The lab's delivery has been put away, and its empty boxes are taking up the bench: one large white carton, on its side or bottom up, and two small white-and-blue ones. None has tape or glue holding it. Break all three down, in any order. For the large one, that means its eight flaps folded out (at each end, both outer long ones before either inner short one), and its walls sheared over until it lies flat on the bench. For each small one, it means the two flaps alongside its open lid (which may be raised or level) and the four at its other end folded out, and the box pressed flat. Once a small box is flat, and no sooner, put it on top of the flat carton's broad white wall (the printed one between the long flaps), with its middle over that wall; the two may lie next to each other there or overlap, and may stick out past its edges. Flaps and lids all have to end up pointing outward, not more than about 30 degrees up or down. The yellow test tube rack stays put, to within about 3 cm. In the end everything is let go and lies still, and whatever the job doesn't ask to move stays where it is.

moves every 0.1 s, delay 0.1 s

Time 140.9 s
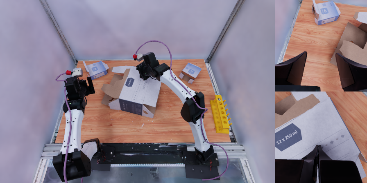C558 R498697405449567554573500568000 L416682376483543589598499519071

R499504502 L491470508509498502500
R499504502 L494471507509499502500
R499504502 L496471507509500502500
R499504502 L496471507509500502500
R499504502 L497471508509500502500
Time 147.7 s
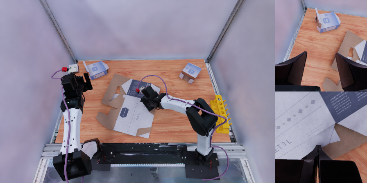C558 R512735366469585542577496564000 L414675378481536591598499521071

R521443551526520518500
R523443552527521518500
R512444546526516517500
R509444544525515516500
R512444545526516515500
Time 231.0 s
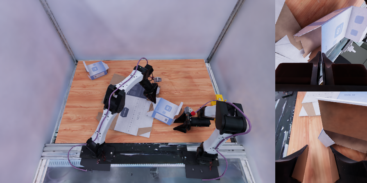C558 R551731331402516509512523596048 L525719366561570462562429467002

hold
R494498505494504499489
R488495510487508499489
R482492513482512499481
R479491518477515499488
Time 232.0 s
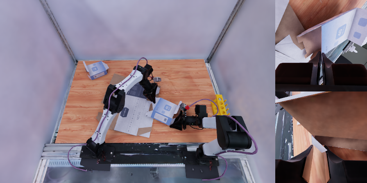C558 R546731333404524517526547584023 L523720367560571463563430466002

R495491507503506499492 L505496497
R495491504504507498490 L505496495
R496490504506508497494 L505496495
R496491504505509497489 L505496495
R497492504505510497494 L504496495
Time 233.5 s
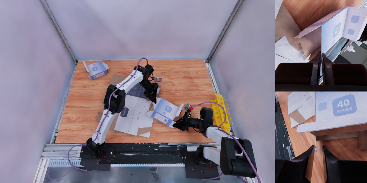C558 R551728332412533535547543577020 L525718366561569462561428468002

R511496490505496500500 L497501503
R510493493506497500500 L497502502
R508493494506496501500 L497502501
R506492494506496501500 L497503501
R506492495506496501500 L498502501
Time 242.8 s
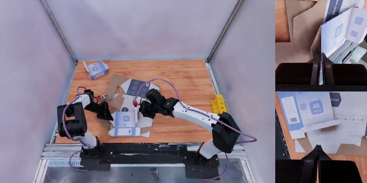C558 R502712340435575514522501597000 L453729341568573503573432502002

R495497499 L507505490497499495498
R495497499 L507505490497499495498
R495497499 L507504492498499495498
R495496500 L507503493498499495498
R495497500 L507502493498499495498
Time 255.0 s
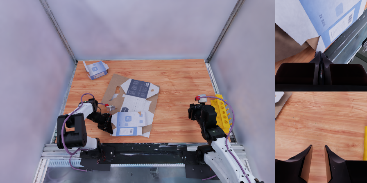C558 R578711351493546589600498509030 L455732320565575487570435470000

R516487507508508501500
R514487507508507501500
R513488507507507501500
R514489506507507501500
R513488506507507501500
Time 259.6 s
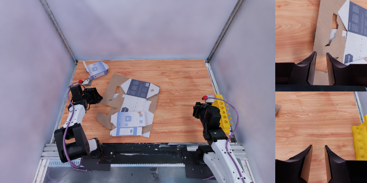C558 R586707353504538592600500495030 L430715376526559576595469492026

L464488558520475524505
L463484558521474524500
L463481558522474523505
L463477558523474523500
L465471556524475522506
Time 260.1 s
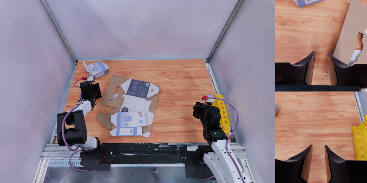C558 R586707353504538592600500495030 L422723391494556583599494512032

L467464554525477521500
L470455552525480519500
L476452542524485515500
L480453537521488513500
L483457531519489512500
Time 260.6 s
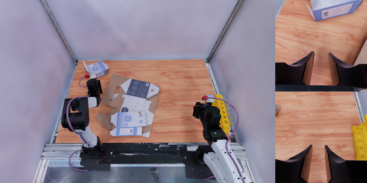C558 R586707353504538592600500495030 L415726402469545584595510530036

L486461531518490511500
L488464529516491510500
L489465526516492509500
L489464525515492509500
L490464525516492509500
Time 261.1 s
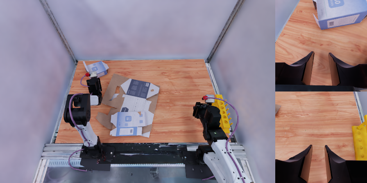C558 R586707353504538592600500495030 L412725407460538583591516537036

L491465524515493508500
L493466521514494506500
L494465518513495505500
L496464516513496504500
L496465516513497504500
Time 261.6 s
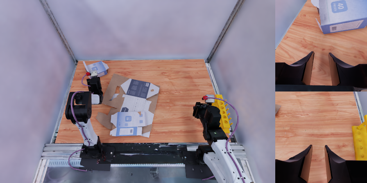C558 R586707353504538592600500495030 L410725409455533583589519541036

L497467515512497504500
L497467515512497504500
L498470514511498503500
L499478509508498502500
L499488504505499501500
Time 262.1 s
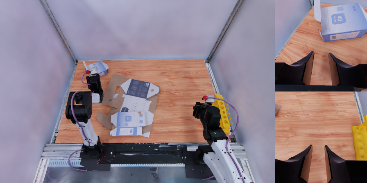C558 R586707353504538592600500495030 L409719413452526584588518544036

L499495501
hold
hold
hold
L500502499
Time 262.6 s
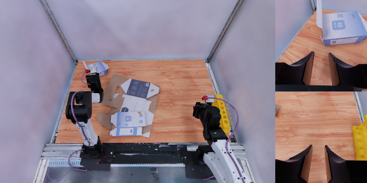C558 R586707353504538592600500495030 L409716414451522585587518546036

L500502499
L501502499
L501502499
L501502499
L500502499
L501502499
L496503511
L491504523500500500500
L487504534501500501500
L485508538
L482511536499500501494
L482510536499501501494
L487508526499501501495
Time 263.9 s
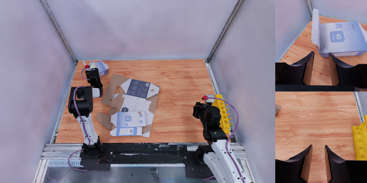C558 R586707353504538592600500495030 L405716426451519585587516547034

L493508514
L496508503497501501469
L497507501497501501469
L497507501498501500480
L497507501
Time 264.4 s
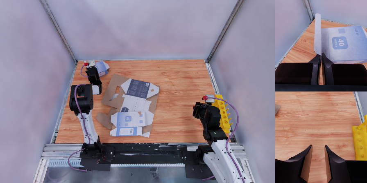C558 R586707353504538592600500495030 L403717431451518585587517547002

L498507501
L498506501
L503504495498496500499
L508501488498492500499
L516501478498484500499
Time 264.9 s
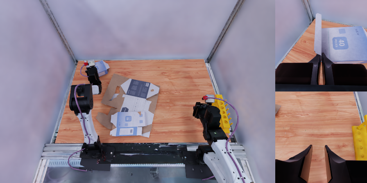C558 R586707353504538592600500495030 L403717431451518585587517546002

L522502468498476500499
L528502461498471499499
L528502454499468498499
L523502450499466498499
L519501448498464499499
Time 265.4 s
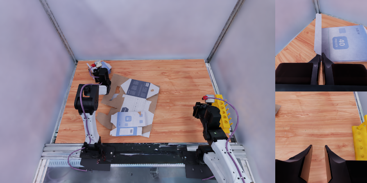C558 R586707353504538592600500495030 L413717425433517573575518564002

L514501452499466500499
L511499457500469501499
L503499466500477502498
L497498474500483502498
L495499480500489503533
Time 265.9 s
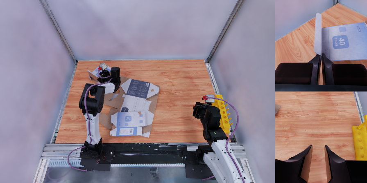C558 R586707353504538592600500495030 L420718415416520550554518582002

L497498485500492503533
L498497488501494503529
L499496490501495503500
L500495492502496502500
L501496494501498502500
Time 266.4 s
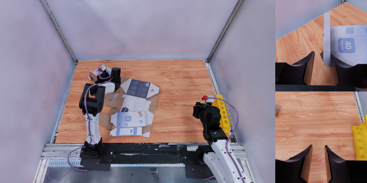C558 R586707353504538592600500495030 L419719412413519545548519586035

L501497496
L514496491
L526495485
L535494480
L520495479503507497500
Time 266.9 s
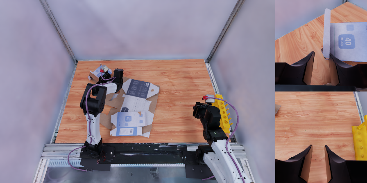C558 R586707353504538592600500495030 L423719409412518544547521586035

L499494480507513494500
L481497478510518492500
L477496487513523490500
L482493499516527488500
L488492503517531489500
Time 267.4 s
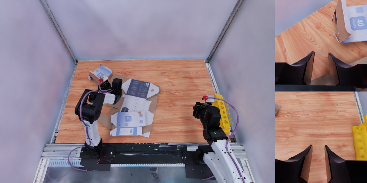C558 R586707353504538592600500495030 L422723395419521555558518579035

L487491513515533493500
L484490523514535498500
L482489532513536502500
L482492533512538506500
L495495526509532506500
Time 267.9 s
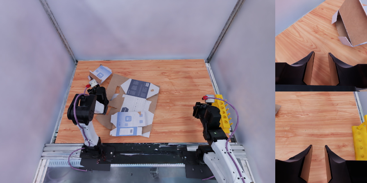C558 R586707353504538592600500495030 L410726395438521575578504563035

L500494523508531507500
L503490521508530508500
L499490519509529508500
L497492513507522507500
L501491513507520507500
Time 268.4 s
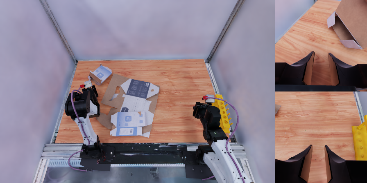C558 R586707353504538592600500495030 L403730399457517589590505543035

L505487514508520507500
L503486514508519507500
L499487513508517506500
L498485514509515506500
L500484515509516507500
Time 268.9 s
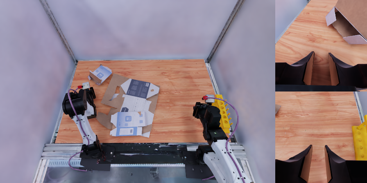C558 R586707353504538592600500495030 L401733401468517593595506531035

L500485513509515507500
L501484511508513507500
L503483510508511506500
L505482509507510506500
L504482509507509506500
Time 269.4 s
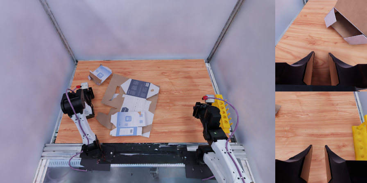C558 R586707353504538592600500495030 L399733402475515596597506524035

L503483508507508506500
L502483507507507505500
L502485506507506505500
L503489504505504503500
L504494503503503502500
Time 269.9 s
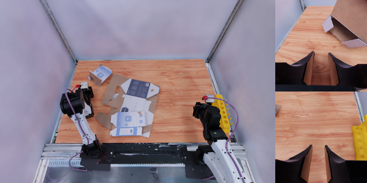C558 R586707353504538592600500495030 L400730404480510597598509519035

L502497501
hold
hold
L500502499
L500502499
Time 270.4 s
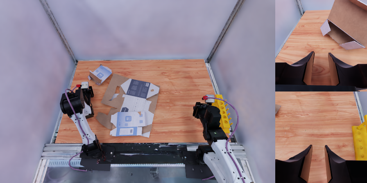C558 R586707353504538592600500495030 L400728404482507598598510517035

L499503499
L499502499
L499502499
L499502499
L499502499
L499502499
L502502501499507502500
L505501502499515506500
L508501503498522509496
L511501504498526511500
L516503504497529511500
L520504504497531512500
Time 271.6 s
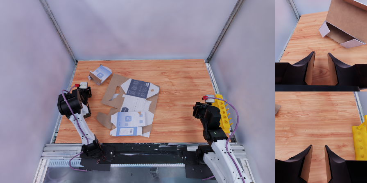C558 R586707353504538592600500495030 L399727405496506600599517503032

L521505503496532512500
L521505501496532512500
L521506500496533511500
L520506498496533511500
L520505498496532511500
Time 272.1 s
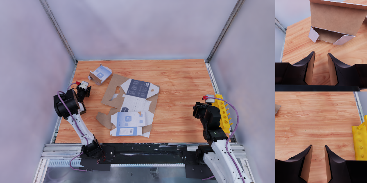C558 R586707353504538592600500495030 L403727408527509596591530472032

L520505496496532511500
L521505495496532510500
L520503493496532509500
L519502492496532509500
L520501490496532508500
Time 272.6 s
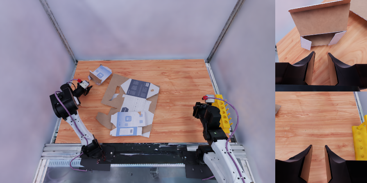C558 R586707353504538592600500495030 L405728410555517582571542444032

L522502487495532507500
L523505483494532506500
L523510480492526502500
L523513477491520498500
L524512475492515495500
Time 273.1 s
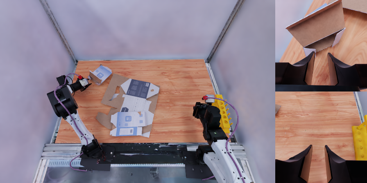C558 R586707353504538592600500495030 L405726414570528566546553428032

L523507476493511492500
L521502480495507491500
L517498487496505491500
L514496491498504491500
L513495492498503491500
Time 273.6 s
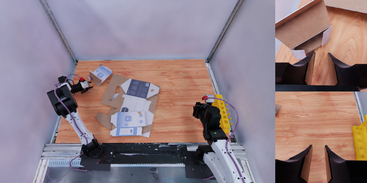C558 R586707353504538592600500495030 L408729409575532558539550422032

L511495494498503492500
L508497495498502494500
L505498497498501496500
L503500498
hold
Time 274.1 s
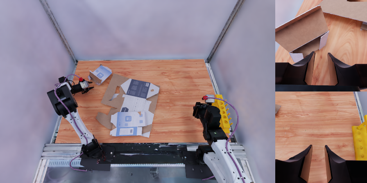C558 R586707353504538592600500495030 L410728408578528556540546421032

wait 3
L506504503500501500500
L512507507499503499500
L518510510499505499500
L522512513499506499500
L521509514499506499495
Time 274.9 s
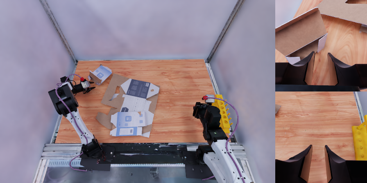C558 R586707353504538592600500495030 L414730409580527553538545419032

L518506513500505499495
L513503512500504499500
L508501507
L505500504
L503499501500500500490
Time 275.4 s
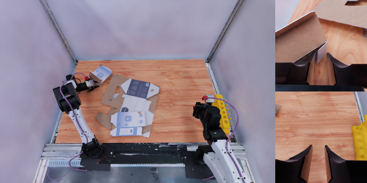C558 R586707353504538592600500495030 L419733413583527548534545417027

L503500499500500500490
L503500498500500500485
L504502496500500500491
L504502495500500500484
L505503494500500500490
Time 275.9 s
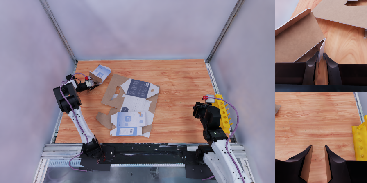C558 R586707353504538592600500495030 L419733412583527548534544417008

L504500496500500500495
L503499497
L501497499496496496500
L500495500493492491500
L499494501492487487498
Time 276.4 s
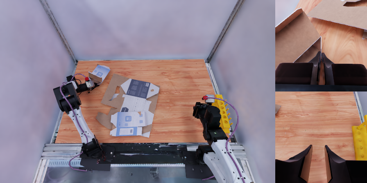C558 R586707353504538592600500495030 L420734412584524549536543417002

L496493501491483487498
L494493504491480487498
L491492509492478487499
L490492512493475488498
L488492512494473488498
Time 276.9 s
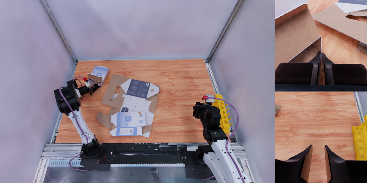C558 R586707353504538592600500495030 L422733410580514558554526420002

L486491513495470489498
L486491514496469489498
L488492514496469489498
L489494512496469489498
L488495511498475492498
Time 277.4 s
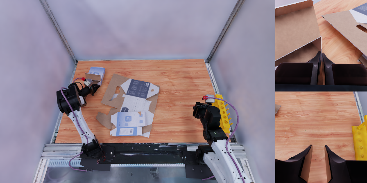C558 R586707353504538592600500495030 L422732411565510575575512434002

L487496509499480495498
L486497508499485497498
L487498506500488498498
L490499504500490499498
L491499503500491500498
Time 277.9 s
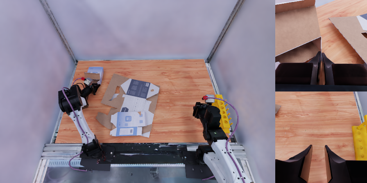C558 R586707353504538592600500495030 L421731413556508582582506444002

L491500503500492500498
L493500503500494500498
L495500503500495500498
L497500502
hold
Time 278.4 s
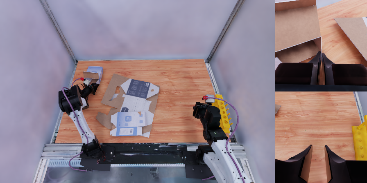C558 R586707353504538592600500495030 L419731414550508586586506450002

hold
hold
L502501499
L501501499
L501501499
L501501499
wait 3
L501501499499501500514
L500501499499501500512
L500500500500501500511
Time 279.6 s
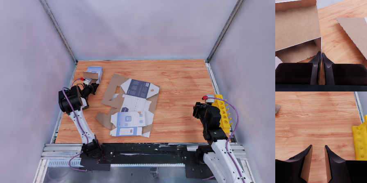C558 R586707353504538592600500495030 L418732414549508587587505451008

L500496501
L500494502503501502500
L499494502503500502500
L501495506500496504500
L503496511497491505500
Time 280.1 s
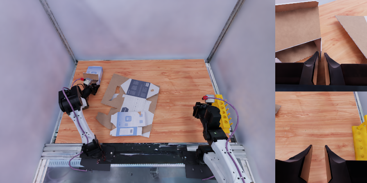C558 R586707353504538592600500495030 L418733413549510587587503451014

L504498515495487507500
L504496517493484508500
L500496517492482509500
L496499517491481509500
L493499512494485508500
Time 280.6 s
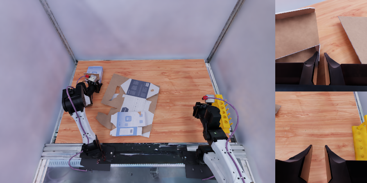C558 R586707353504538592600500495030 L423734418538520591592505461014

L490497509497489506500
L489494507499492504500
L490494506500494503500
L492494506500496503494
L494494505500497502494
